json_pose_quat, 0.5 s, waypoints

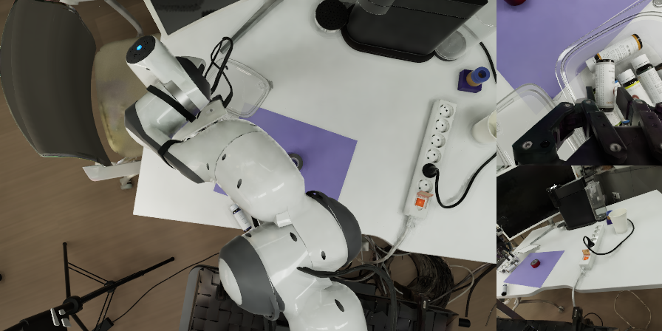R 521 332 58, -21 -36 -91, -59 79 -18, 34. Camera 328 192 1159, 10 3 -99, 17 -99 -1
{"arm": {"position": [0.521, 0.332, 0.058], "rotation": [0.155, 0.290, -0.934, 0.142], "gripper": 0.034}}

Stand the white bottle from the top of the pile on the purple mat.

{"arm": {"position": [0.519, 0.332, 0.048], "rotation": [0.145, 0.285, -0.938, 0.136], "gripper": 0.033}}
